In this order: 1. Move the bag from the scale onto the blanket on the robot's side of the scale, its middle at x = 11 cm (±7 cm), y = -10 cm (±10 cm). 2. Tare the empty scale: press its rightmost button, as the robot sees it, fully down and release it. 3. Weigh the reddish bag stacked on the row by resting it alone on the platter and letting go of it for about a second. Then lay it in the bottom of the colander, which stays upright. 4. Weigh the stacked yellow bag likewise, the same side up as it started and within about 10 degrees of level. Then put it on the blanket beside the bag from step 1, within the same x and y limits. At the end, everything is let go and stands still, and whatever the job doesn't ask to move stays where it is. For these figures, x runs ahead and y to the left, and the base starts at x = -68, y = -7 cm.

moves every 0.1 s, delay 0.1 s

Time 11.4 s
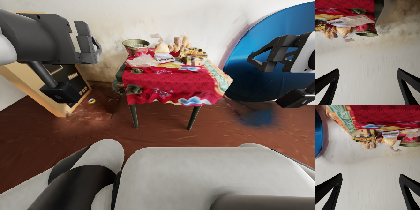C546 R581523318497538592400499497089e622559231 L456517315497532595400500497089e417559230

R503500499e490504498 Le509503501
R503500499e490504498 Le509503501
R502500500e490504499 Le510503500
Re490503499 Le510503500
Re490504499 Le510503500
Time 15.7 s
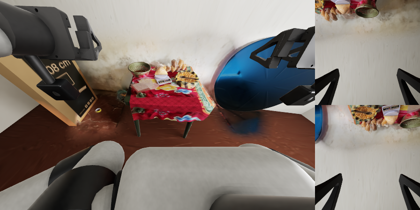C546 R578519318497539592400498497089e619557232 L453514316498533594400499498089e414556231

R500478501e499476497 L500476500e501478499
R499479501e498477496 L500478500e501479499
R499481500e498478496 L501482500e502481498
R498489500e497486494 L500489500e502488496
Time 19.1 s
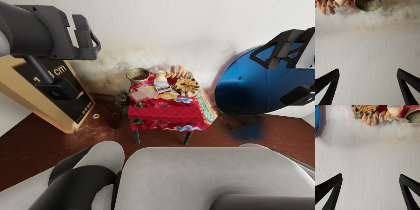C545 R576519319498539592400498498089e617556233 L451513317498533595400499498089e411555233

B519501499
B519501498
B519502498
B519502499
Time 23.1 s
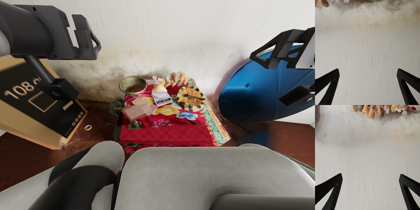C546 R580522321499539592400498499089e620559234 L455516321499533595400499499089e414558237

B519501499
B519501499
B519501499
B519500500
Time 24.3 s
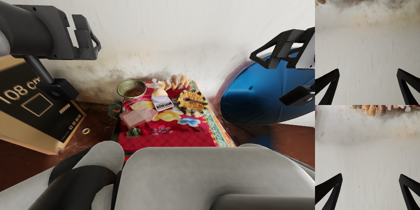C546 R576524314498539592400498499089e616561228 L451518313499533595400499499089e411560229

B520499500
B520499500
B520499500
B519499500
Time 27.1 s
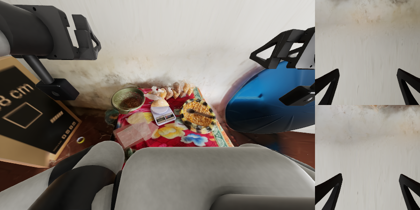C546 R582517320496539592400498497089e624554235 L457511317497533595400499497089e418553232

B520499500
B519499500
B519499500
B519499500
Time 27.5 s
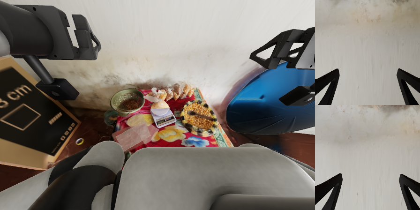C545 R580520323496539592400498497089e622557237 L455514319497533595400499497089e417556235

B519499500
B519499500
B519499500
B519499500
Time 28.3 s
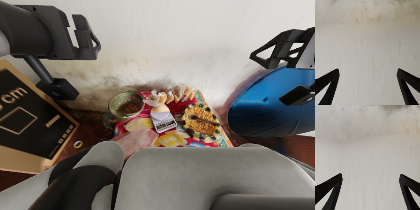C546 R577519318497539592400498497089e619556232 L452514316497533595400499498089e413556231

B519499500
B519499500
B519499500
B519499500
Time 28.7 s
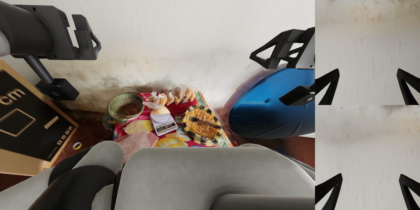C546 R572519323497539592400498498089e613557237 L447514321498533595400499498089e408556237

B520499500
B520499500
B515498500
B509498500
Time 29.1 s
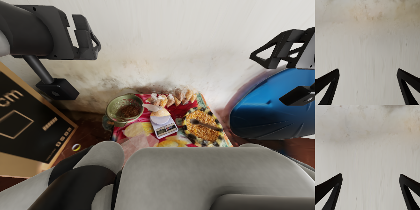C546 R576519320497539592400498498089e617556233 L451514317498533595400499498089e412556232

hold
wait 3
R501499501e500499501
R502499502e500499501
R504498504500501502500e501499502
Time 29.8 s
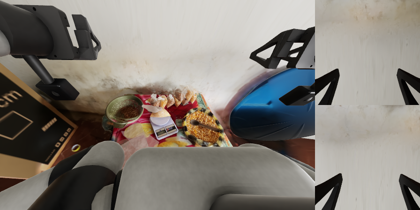C546 R576518320497539592400499497089e618555234 L451513317497533595400499497089e412555232

R505498506499501504500e501499504
R508498508499502504500e501500505
R510498510499502505500e502500506
R512498512499503506500e502500506
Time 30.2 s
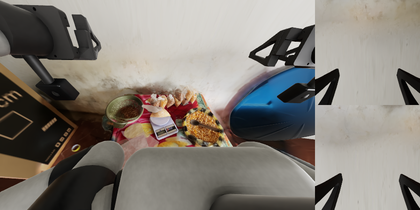C546 R578519323495541591400494498089e618555236 L451513317497533595400499497089e412555232

R513497513499503507500e502500507
R514497514499503507500e502500509
R515497516499503508500e502501510
R515497517498503509500e503500511
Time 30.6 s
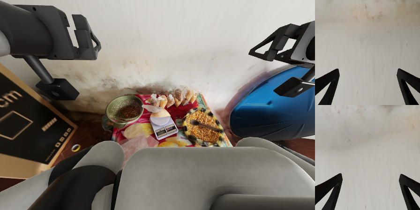C546 R582520329494543590401485501089e619556239 L451513317497533595400499497089e412555232

R514498518498503509500e503500513
R514499519498503509500e502500513
R512500520497503510500e502500514
R510501521496502510500e502499516
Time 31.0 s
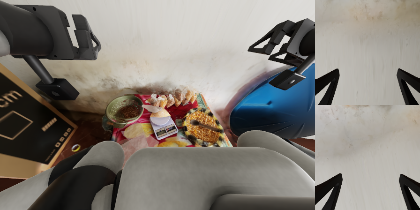C546 R586521337490547588404472504089e620556244 L451513317497533595400499497089e412555232

R509500522496502510500e502499517
R506501523496502510500e502498517
R502502523496501510500e501498517
R499503523495500510500e501497518
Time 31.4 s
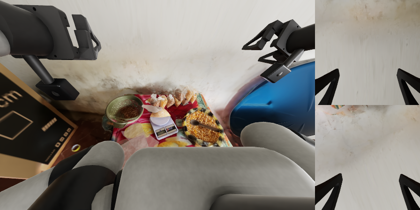C546 R588524346484552584409459508089e621556251 L451513317497533595400499497089e412555232

R496504523495500509500e500496520
R492504523494499508500e500495520
R487505522493498508500e499494521
R483505522493498507500e498493521
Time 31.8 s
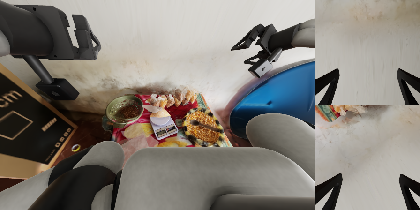C546 R584529356475558577415448511089e621555259 L451513317497533595400499497089e412555232

R479505520493497506500e498492521
R474506518493496505500e497491521
R471506516493496504500e496490521
R467507513492496503500e495489521
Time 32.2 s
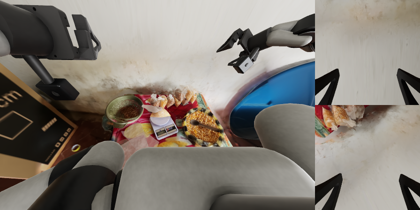C546 R573534363465565568419443513089e620552267 L451513317497533595400499497089e412555232

R465508510491495502500e495487521
R463509507492494501500e494485520
R462509504492494499500e493485519
R460510501492494498500e492484519
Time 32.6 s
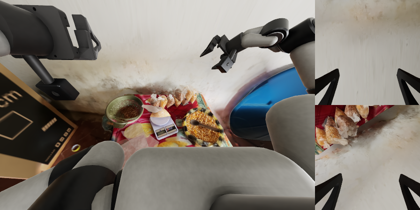C546 R558541366458573555419443514089e618547275 L451513317497533595400499497089e412555232

R461511497492494496500e492483517
R462513494492494495500e491482516
R464515491492495494500e491482514
R466516488493495493500e491482513
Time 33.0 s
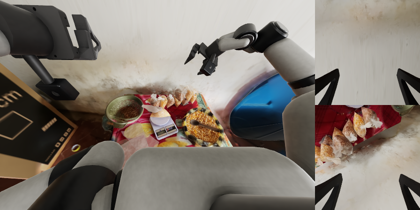C546 R541548363458581540415449514089e614541282 L451513317497533595400499497089e412555232

R469517485493494492500e491481512
R471518483493494491500e490481511
R476518483494495491500e490481509
R480519482495496490500e491482507
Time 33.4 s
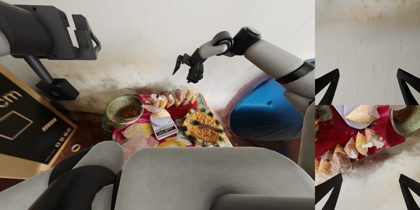C546 R528558356465590526409461511089e610535286 L451513317497533595400499497089e412555232

R484520482495496490500e491482506
R487520481496496490500e491483505
R492519483496497489500e491484504
R495519482497497489500e492484504
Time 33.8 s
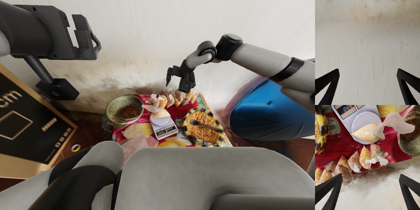C546 R522568347476596517404474508089e607528288 L451513317497533595400499497089e412555232

R497517484497497490500e492485503
R499516485498498491500e493486502
R501514487498499491500e493488501
R503513488498499492500e494489501
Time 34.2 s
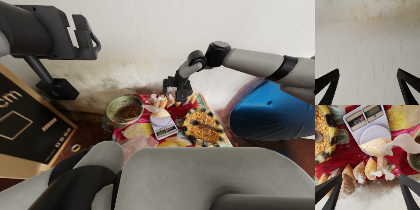C546 R521576339488599511401488505089e604523289 L451513317497533595400499497089e412555232

R503510490499498493500e495490501
R504509492499499494500e496492500
R504507494499500495500e496493500
R504505497500500495500e497495500
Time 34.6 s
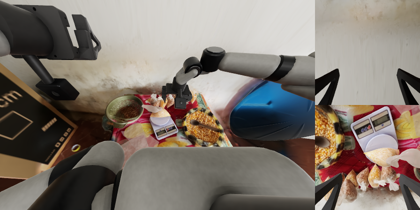C546 R521581334496600509400496503089e602520289 L451513317497533595400499497089e412555232

R504502500501500497500e498496500
R502500501e499498500
hold
hold
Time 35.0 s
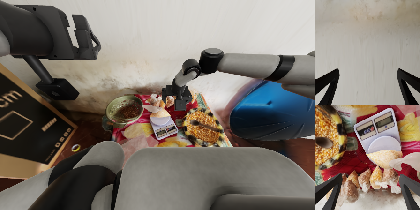C546 R522582334499600509400499503089e602519289 L451513317497533595400499497089e412555232

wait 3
R500501502499503500500
R499503503499506500500
R496507505498514501500
R493510507498519501500e492495505
R491513508497524502500e490496507
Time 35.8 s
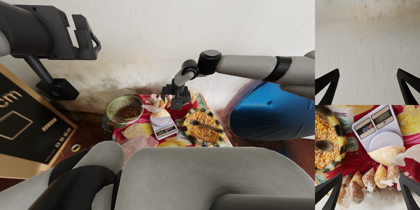C546 R522584336500600508402499518089e601520290 L451513317497533595400499497089e412555232

R488511511497527504500
R487511512497528504500
R487515510496527503500
R487517508496527504500
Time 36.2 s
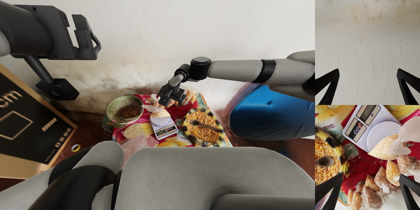C546 R518589342500600506417497555089e596521294 L451513317497533595400499497089e412555232

R486516509496528504500e483508515
R487516509496528504500e482509515
R487515510497528503500
R486513511497527504500
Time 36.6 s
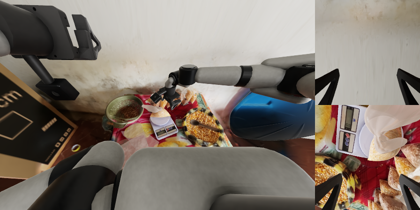C546 R515596346497600502447496585089e590526300 L451513317497533595400499497089e412555232

R485515510496528504500
R487513510497525504500
R486512507497521504500
R490508504497515503500
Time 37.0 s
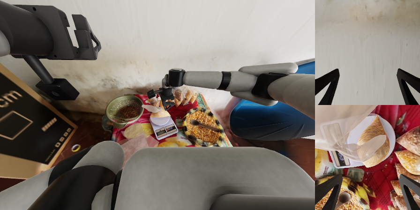C546 R511602351494600501482497598089e583533305 L451513317497533595400499497089e412555232

R493505502498509502500
R495501501499504501500
R497500500
R498499499
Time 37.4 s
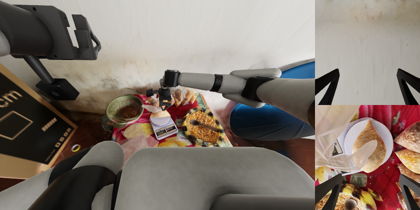C546 R509604353492600501494499600089e580537307 L451513317497533595400499497089e412555232

hold
hold
hold
hold
hold
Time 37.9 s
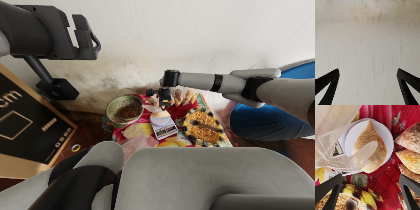C546 R508604352492600500494499600089e579537307 L451513317497533595400499497089e412555232

R498503500
R498507500
R497518499
R495526499
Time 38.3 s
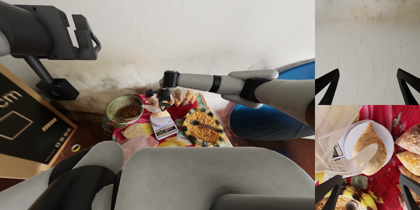C546 R507606352491600500495499600089e579539307 L451513317497533595400499497089e412555232

R495533498
R495534497
R497530498
R498526499
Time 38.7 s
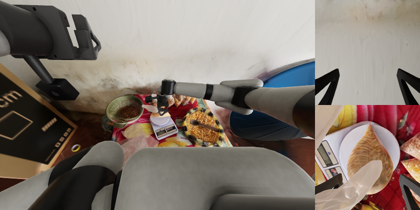C546 R506618352491600500496500600089e576546307 L451513317497533595400499497089e412555232

R498517500
R499511500
R499505500501499500460
R500502500501499500460
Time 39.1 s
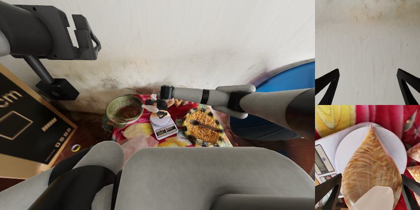C546 R505624352491600499495500600082e575551307 L451513317497533595400499497089e412555232

R501500500500499499460
R501500500500499499460
R501500501500499500460
R501501500500499500460
